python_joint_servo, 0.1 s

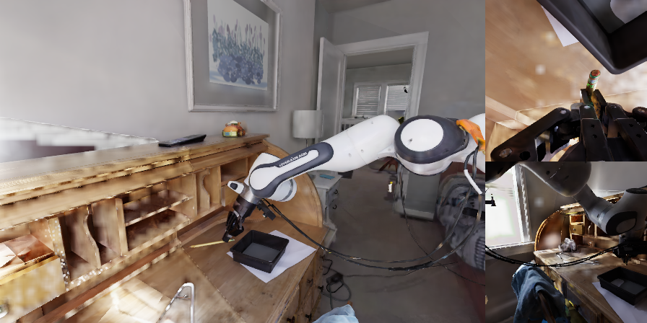R joints -9 58 28 -72 0 145 -62, 807 215 83, 26 41 -87, -91 42 -7, 8. Camera 165 670 537, 75 -63 -21, -64 -77 -1
arm.servo_j([-0.149, 1.009, 0.490, -1.252, -0.003, 2.524, -1.080])
arm.gripper.move(0.008)

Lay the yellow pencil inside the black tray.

arm.servo_j([-0.328, 0.801, 0.544, -1.584, 0.056, 2.566, -1.140])
arm.gripper.move(0.000)
